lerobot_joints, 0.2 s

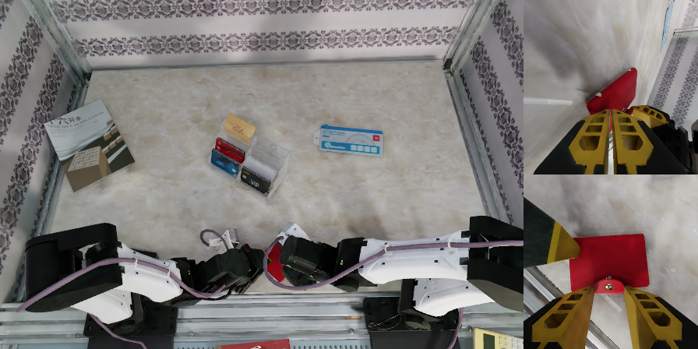R joints 73 75 28 -17 12 29, 113 -65 32, 33 33 -88, 67 -74 -3, 37. L joints -75 87 14 32 -13 -103, 121 8 29, 42 -66 -62, 36 -51 78, 0. Camera -159 -12 942, 49 2 -87, -1 -100 -4
{"right_j1.pos": 73.3, "right_j2.pos": 75.3, "right_j3.pos": 27.7, "right_j4.pos": -17.4, "right_j5.pos": 12.5, "right_j6.pos": 28.9, "right_grip.pos": 40, "left_j1.pos": -75.5, "left_j2.pos": 86.6, "left_j3.pos": 14.4, "left_j4.pos": 32.1, "left_j5.pos": -13.4, "left_j6.pos": -102.9, "left_grip.pos": 0}

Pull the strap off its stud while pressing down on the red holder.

{"right_j1.pos": 78.5, "right_j2.pos": 69.3, "right_j3.pos": 15.5, "right_j4.pos": 2.3, "right_j5.pos": 20.6, "right_j6.pos": 30.0, "right_grip.pos": 35, "left_j1.pos": -75.1, "left_j2.pos": 87.2, "left_j3.pos": 14.0, "left_j4.pos": 30.8, "left_j5.pos": -13.7, "left_j6.pos": -102.7, "left_grip.pos": 0}
